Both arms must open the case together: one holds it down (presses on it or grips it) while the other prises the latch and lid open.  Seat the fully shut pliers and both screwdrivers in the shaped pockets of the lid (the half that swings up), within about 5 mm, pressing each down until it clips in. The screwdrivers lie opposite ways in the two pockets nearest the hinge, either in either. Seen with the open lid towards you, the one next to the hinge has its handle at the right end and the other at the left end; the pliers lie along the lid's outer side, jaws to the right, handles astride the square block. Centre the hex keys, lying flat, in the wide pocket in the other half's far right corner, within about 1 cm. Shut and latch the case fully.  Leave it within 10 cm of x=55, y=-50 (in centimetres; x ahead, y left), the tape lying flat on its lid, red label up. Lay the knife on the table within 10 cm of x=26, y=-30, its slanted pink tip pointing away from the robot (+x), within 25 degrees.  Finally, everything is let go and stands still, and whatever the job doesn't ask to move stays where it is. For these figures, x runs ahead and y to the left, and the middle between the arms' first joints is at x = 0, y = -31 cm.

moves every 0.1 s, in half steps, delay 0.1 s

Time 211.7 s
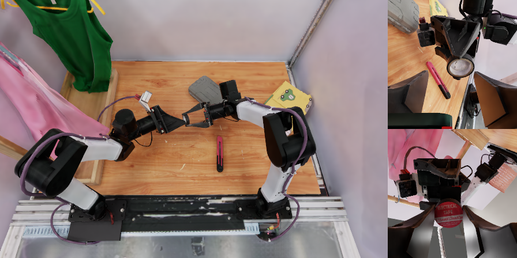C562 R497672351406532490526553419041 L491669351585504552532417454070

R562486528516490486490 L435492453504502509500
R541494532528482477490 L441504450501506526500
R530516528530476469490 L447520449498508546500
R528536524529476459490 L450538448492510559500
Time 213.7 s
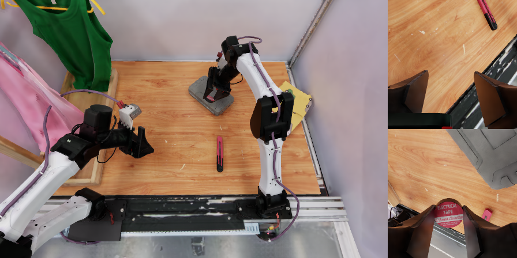C562 R520679385454588510588547495041 L463672327566562541573460444070

R531528573551478451490 L500498500
R528524573549480455490
R526522569545482457490
R523520558539486463490
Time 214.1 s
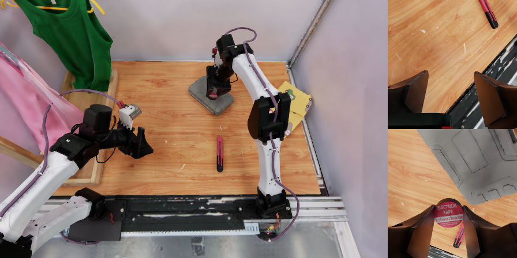C562 R524682393470592524595527515041 L462672327566563541573461443070

R518514544529490471490
R516508540526492476490
R512498538525494478490
R510496537527494479490
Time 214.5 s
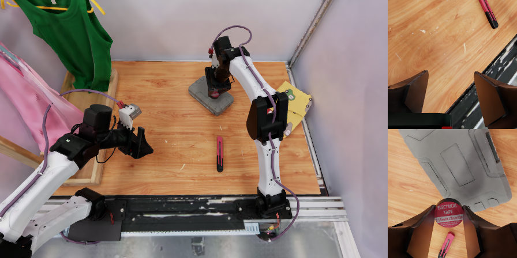C562 R526685397477592532596516524041 L462672327566563541573461443070

R510498534525494478490
R508496533527494479490
R507486535526494481490
R505480531523498486490
